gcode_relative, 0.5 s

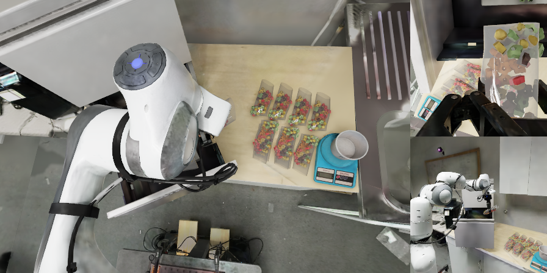R 614 -141 384, 9 -13 -99, 93 36 3, 61. Camera 438 -208 952, 24 12 -96, 3 -99 -11

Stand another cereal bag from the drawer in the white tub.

G91 G1 X11.5 Y-65.6 Z6.0 A-8.0 B-1.2 C-1.4 S61.4
